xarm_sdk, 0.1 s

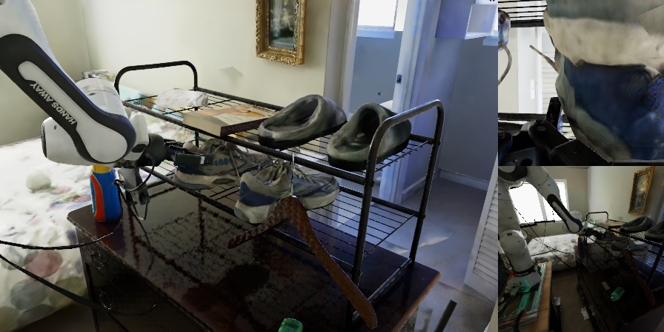R 631 87 242, 95 -14 -29, 15 99 0, 81. Camera 112 -642 576, 63 68 -38, 73 -68 0
arm.set_servo_cartesian([630.7, 86.8, 241.8, -179.8, 73.4, 171.5])
arm.set_gripper_position(778)

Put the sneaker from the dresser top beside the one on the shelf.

arm.set_servo_cartesian([655.1, 81.2, 231.9, -179.8, 73.0, 172.1])
arm.set_gripper_position(387)
